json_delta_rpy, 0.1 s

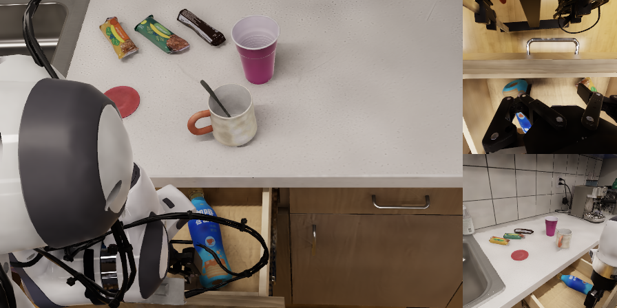R 358 22 -81, -1 1 -100, 4 100 1, 87. Camera -9 -201 841, 56 10 -82, 2 -99 -10

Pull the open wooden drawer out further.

{"arm": {"position": {"x": -12.6, "y": 0.5, "z": 0.7}}}
